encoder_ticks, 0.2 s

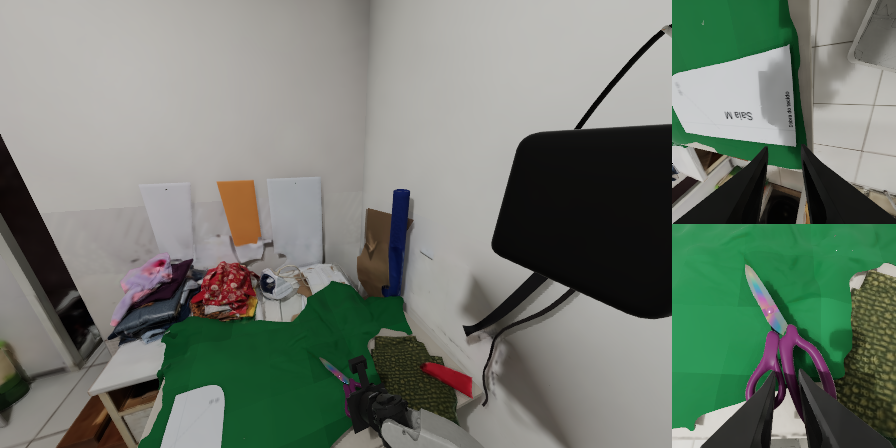R joints -24 -33 55 112 -76 -43 -55, 530 0 75, 62 23 -75, 36 -93 1, 25. L joints 9 100 -57 -133 22 41 9, 305 405 71, 32 5 -94, -92 -23 -33, 34. Torso joints -250. Base. Camera 146 61 727, 94 0 -34, 0 -100 0
1772,1675,2677,3325,1179,1559,1421,25,2155,3187,1397,531,2295,2512,2152,34,-250,0,0,2048

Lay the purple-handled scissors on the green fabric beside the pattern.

1755,1697,2712,3315,1183,1557,1433,0,2152,3239,1369,523,2285,2469,2105,35,-250,0,0,2048
